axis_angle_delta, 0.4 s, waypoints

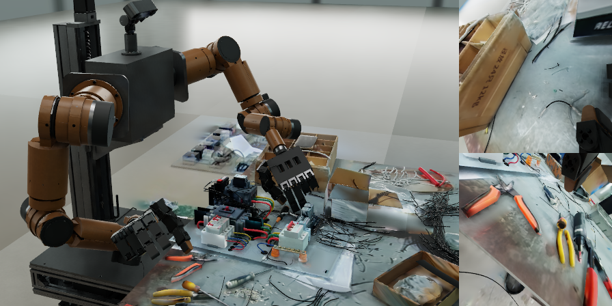R 338 -553 111, 79 -1 -61, 0 100 -2, 150, tips -94 -46 167, -184 -207 115, -160 -231 111, -37 -90 44, -19 -109 35. L 507 19 28, 2 34 -94, 94 -32 -10, 43, tips -97 76 147, -98 119 154, -75 137 148, -37 91 43, -19 109 35. Camera 902 -1674 849, -32 88 -34, 94 35 0

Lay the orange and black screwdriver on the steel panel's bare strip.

right thumb: 0.0 0.0 0.0; index: 0.1 0.1 0.1; middle: 0.0 0.0 0.0; ring: 0.0 0.0 0.0; little: 0.0 0.0 -0.1
left position: 0.1 0.7 -1.5; rotation: -0.11 -0.05 -0.99 4.9; gripper: 1.6; thumb: 0.0 0.5 -0.5; index: 1.8 -2.6 -1.3; middle: 1.7 -2.7 -1.0; ring: -0.1 0.0 -0.1; little: 0.0 0.0 -0.1
